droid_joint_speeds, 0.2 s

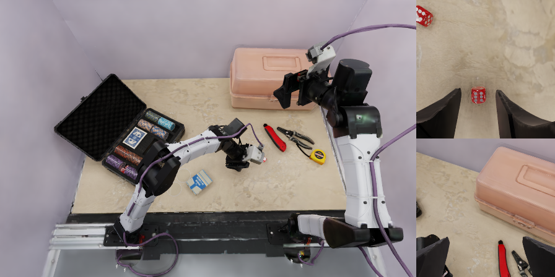R joints 0 77 98 -44 -23 -9, 374 -240 394, 85 39 -37, 42 -91 0, 90. L joints -50 129 101 -39 33 52, 266 -125 35, -23 -60 -77, -94 33 2, 43. Camera -83 7 925, 47 0 -88, -1 -100 -1

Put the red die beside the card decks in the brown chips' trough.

[0.00, 0.00, 0.00, 0.00, 0.00, 0.00, 0.00, 0.00, 0.02, 0.03, -0.03, 0.00, -0.01, 0.53]
